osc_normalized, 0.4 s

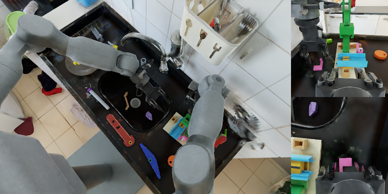R 654 -139 173, 0 0 -100, 97 23 0, 51. L 530 -56 258, 10 -87 -49, -99 -12 0, 42. Camera 293 -157 1080, 23 25 -94, 73 -68 0

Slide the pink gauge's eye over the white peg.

[0.000, 0.002, 0.002, -0.002, 0.002, 0.010, 0.79, 0.000, 0.000, 0.000, 0.000, 0.000, 0.000, 0.06]
